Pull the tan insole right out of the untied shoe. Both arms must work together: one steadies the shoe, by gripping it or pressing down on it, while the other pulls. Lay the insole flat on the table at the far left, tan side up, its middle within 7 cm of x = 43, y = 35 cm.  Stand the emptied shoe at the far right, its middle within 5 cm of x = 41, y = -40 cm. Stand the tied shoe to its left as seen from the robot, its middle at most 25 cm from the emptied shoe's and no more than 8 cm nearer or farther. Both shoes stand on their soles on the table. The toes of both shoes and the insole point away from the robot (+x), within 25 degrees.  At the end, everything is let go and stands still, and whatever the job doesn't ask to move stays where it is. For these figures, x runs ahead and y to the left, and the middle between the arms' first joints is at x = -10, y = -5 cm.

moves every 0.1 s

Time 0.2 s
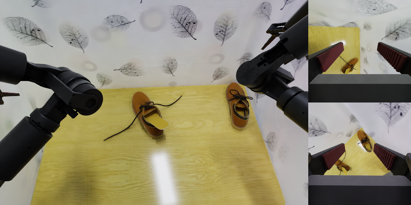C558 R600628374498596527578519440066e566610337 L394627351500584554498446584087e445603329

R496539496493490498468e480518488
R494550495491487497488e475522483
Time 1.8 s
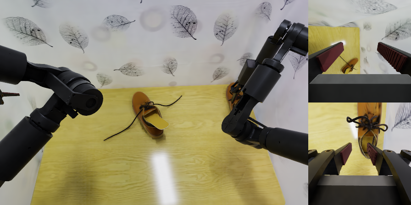C558 R593694371498600495599501487043e566652320 L394627351500584554499446584087e445603328

R502502498
R502502498
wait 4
R500509500
R500519499
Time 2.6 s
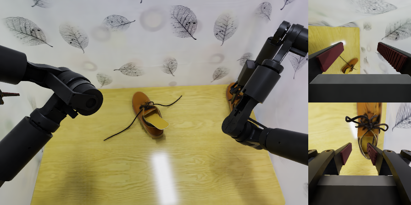C558 R593696371498600495599501486043e566654319 L394627351500584554499446584087e445603328

R500520499500499500500e511519491
R500518499e516521492
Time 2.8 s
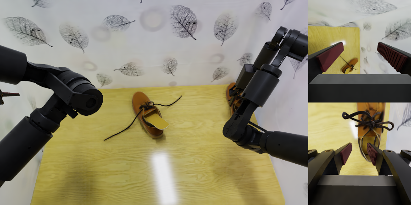C558 R593700371498600495599502486043e568657318 L394627351500584554499446584087e445603328

R502517499
R501516499
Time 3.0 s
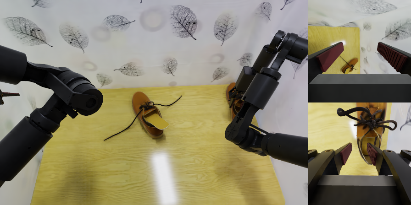C558 R593703371498600495599501486043e570660316 L394627351500584554499446584087e445603328

R500515499e510514492
R500516498e514516491
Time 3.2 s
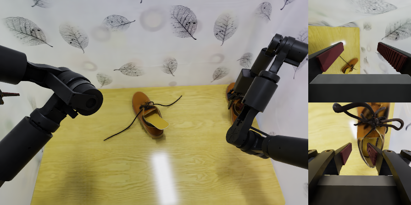C558 R593707370498600495599502486043e571662315 L394627351500584554499446584087e445603328

R502516498
R501516499
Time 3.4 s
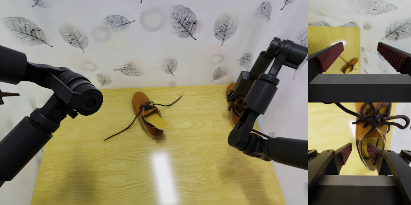C558 R593710370498600495599501486043e573664313 L394627351500584554499446584087e445603328

R500516499
R499515498e512514491
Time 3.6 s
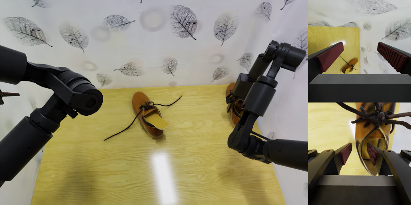C558 R593713370498600496599502486043e574666312 L394627351500584554499446584087e445603328

R499509499e513511494
R502503499
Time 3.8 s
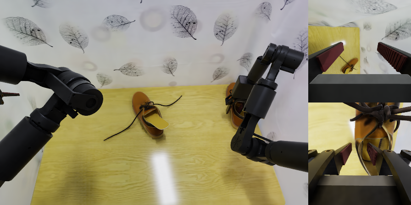C558 R593715370498600495599501486043e576668311 L394627351500584554499446584087e445603328

hold
hold
hold
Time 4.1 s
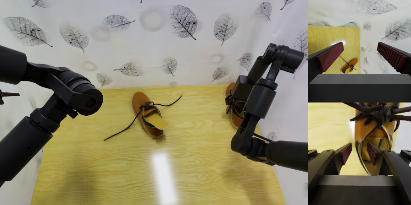C558 R593715370498600495599501486043e576668311 L394627351500584554499446584087e445603328

R500500501501499500460
R500500500501499500460
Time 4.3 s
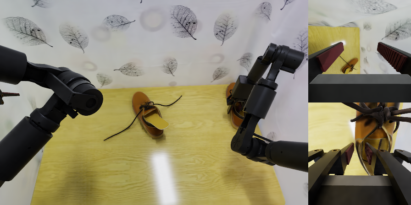C558 R593715370498600496599502488021e576668311 L394627351500584554499446584087e445603328

R500500500500500500470
R500500500500500500489
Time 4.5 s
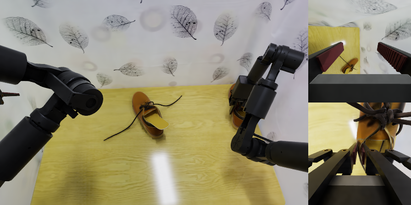C558 R593715370498600496599502486011e576668311 L394627351500584554499446584087e445603328

R500500500500500500490
R500500500500500500490
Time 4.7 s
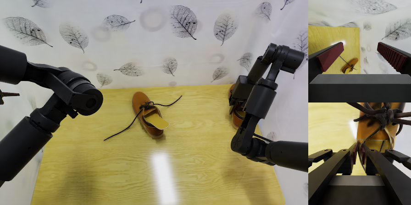C558 R593715370498600496599502486011e576668311 L394627351500584554499446584087e445603328

R493491499500498500490
R485483498500497501490
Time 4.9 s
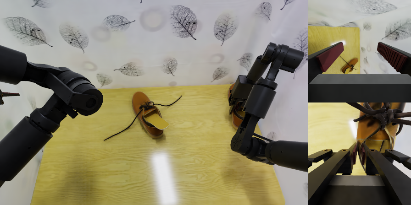C558 R591713369498600495599502488011e575667311 L394627351500584554499446584087e445603328

R470479497500496502490
R458478496500495502490e489492501
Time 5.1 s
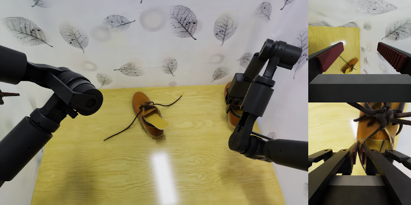C558 R584708368497600495600503491011e573666312 L394627351500584554499446584087e445603328

R447483495500494502490e485493497
R443488494500493502490
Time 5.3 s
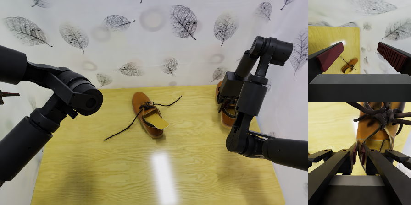C558 R573705367495600495600504496011e569664311 L394627351500584554499446584087e445603328

R440497493500494502490
R439504493500494502490
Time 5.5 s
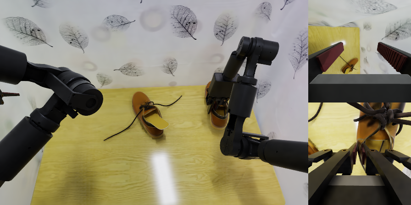C558 R561705365494600494600506500011e564663307 L394627351500584554499446584087e445603328

R448514493500495502490e491503486
R457521494500496501490e501509488
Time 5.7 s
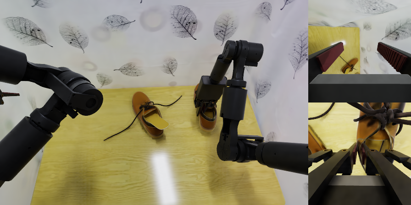C558 R550708363493600494600507502011e562663304 L394627351500584554499446584087e445603328

R476523496499496501490
R488521497499497501490
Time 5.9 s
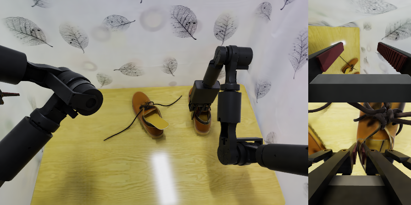C558 R546713362493599493600508505011e562665303 L394627351500584554499446584087e445603328

R495511499e508507498
R499503499e509505502
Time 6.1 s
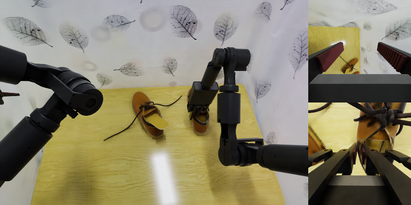C558 R544714363492599494600508505011e563666302 L394627351500584554499446584087e445603328

hold
hold
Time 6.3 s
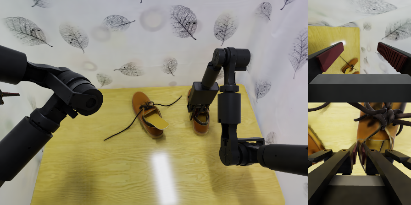C558 R545714363492599494600508505011e564666303 L394627351500584554499446584087e445603328

hold
hold
R500500500500500500534 L503504505500504501483
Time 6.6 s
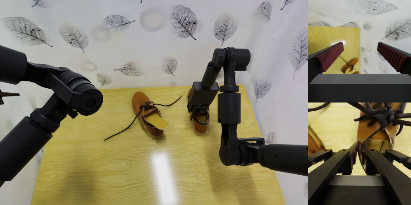C558 R545714363492599494600508506013e564666303 L394627352501584554499446584085e445604328

R499501500500500500534 L506508511501508502483
R500499500500501500529e514505506 L511512516502512504487
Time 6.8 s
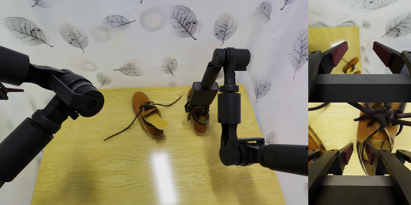C558 R544714363492599494600508505039e565666303 L396629355503584555507445583068e447605327

R500497500500500500510e519506509 L515516519502515505500e518512487
R502489500 L519518519501516505500e520515485
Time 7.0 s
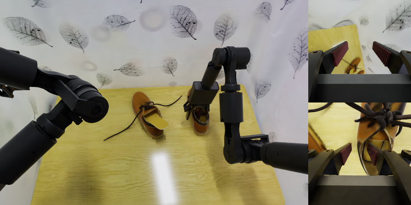C558 R545713362492599493599508506044e568667305 L399632359505583555518445581067e450608325

R501480499 L523519518501516505500
R497464499501499502500 L526521516501516506500
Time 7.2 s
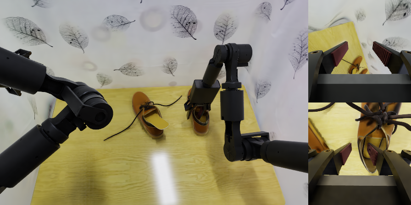C558 R544708361492599493599509506044e569666307 L404636363509583555530445578067e454613322

R494452499501498503500e506484524 L528522514500516507500
R485448503502497504500e502477527 L532523511500516507500
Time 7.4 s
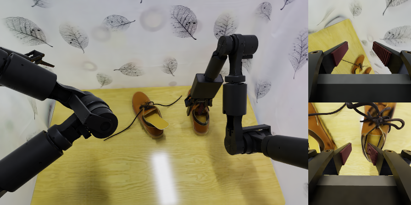C558 R543698361489599493599511508044e569662312 L410640367511583555541446573067e455621320

R479448506502495504500 L533524508500516508500
R465455508502494505500 L533526504499517509500
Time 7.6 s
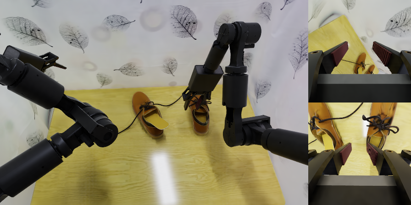C558 R537688362486599494598514512044e566656316 L417645369513584553552448568067e450633319

R456462512502494506500 L536526502499517509500
R450475514502493507500 L539526499498516510500
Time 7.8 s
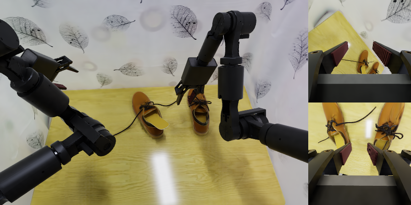C558 R528681365482598495597518517044e562649318 L426650369514585551562452562067e446644317

R445484516502492508500 L540527496498515510500
R444495517502491509500e492483505 L541526494497514509500
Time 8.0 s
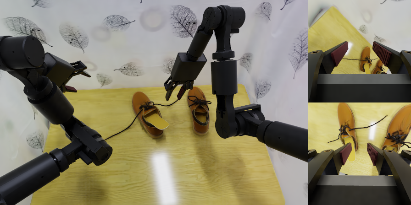C558 R515678368476597495594524523044e558644319 L435655369514587548571458556067e441651314

R445503518502491510500e497487506 L541525492497513510500
R449513519502490510500 L542523490496512509500
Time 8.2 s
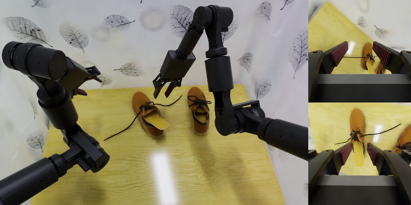C558 R504680372470595494590531530044e557642320 L444660367512589544578464551067e439656312

R450519520502489511500 L542523489496511508500
R457525520502489511500 L542521488495509507500
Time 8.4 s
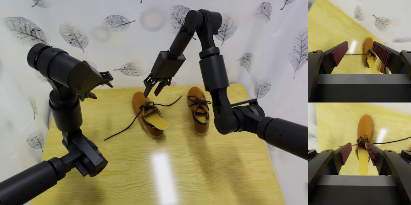C558 R494684376462592493584537539044e557641320 L453664365511591540583469547067e438658310

R465530519502490511500 L542521486494508508500
R480528515502492509500e515505509 L542520486494506507500
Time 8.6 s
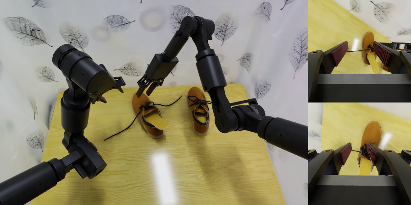C558 R486690379455589491577543546044e558641321 L462668363508593536586476544067e438658310

R492523511501495506500e517506509 L541520485494506506500
R499513508500498503500 L541519484493505505500
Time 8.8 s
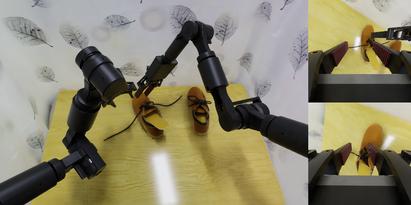C558 R485694381452587490574546549044e561642323 L471673360506595531589481542067e438657310

R500504502 L541519484492503505500
L542518484491502504500
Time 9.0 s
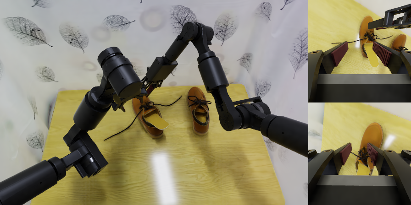C558 R485695381452587489574546549044e562642323 L480677357503597524590486542067e440654311

L542518483490501504500
L541518483490500503500
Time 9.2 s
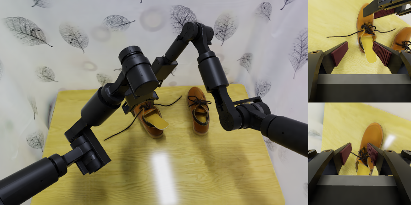C558 R485695381452587489574546549044e562642323 L489681353501599516590492543067e442650313

Re508501504 L541517483489499502500
Re510502505 L537515484489498501500
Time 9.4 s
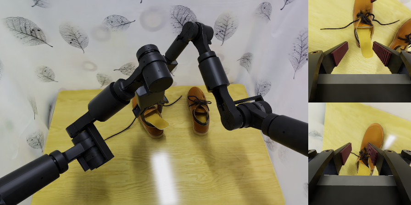C558 R485694381452587490574547549044e563642324 L498685350500600508589496545067e444645315

L533514486490498500500
L525511490493498500500
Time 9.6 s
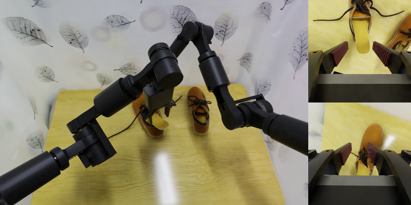C558 R485695382452587490574546549044e564642324 L505688347501600501588499547067e446641316

L518507493495498500500
L509504496497499500500
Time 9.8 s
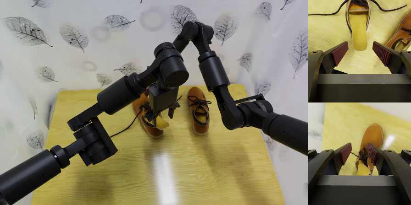C558 R485694382452587490574547549044e564642324 L508689346501600498588500548067e447639317

L502501499
hold
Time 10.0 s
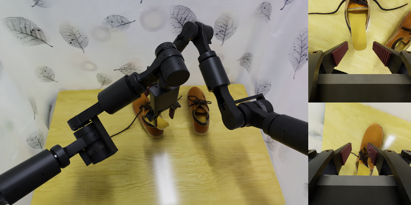C558 R485694382452587490574547549044e564642324 L508689346501600498588500548067e447639317

hold
hold
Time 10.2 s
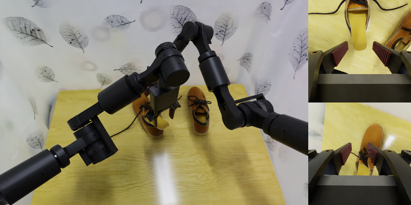C558 R485694382452587490574547549044e564642324 L508689346501600498588500548067e447639317

R500508497500500500460 L500505499
R501515495500500500460 L500510498
